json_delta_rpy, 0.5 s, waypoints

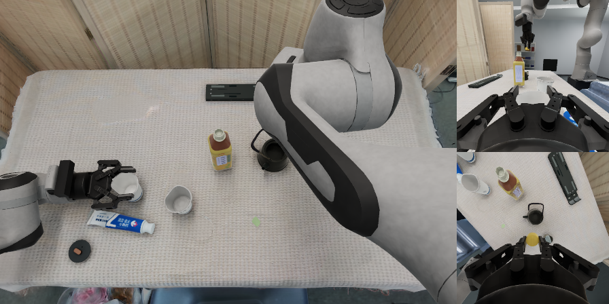R 504 -212 271, 0 0 -100, 81 -59 0, 28. L 453 224 100, 0 -100 0, -100 0 3, 65. Camera 209 -41 855, 39 -1 -92, -6 -100 -2

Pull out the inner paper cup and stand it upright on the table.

{"right": {"position": {"x": 0.2, "y": -0.7, "z": -0.4}, "rotation": {"roll": 0.0, "pitch": -0.1, "yaw": 0.2}, "grip": 0.00}, "left": {"position": {"x": 1.2, "y": -0.1, "z": -6.4}, "rotation": {"roll": -0.2, "pitch": -1.4, "yaw": -0.7}}}
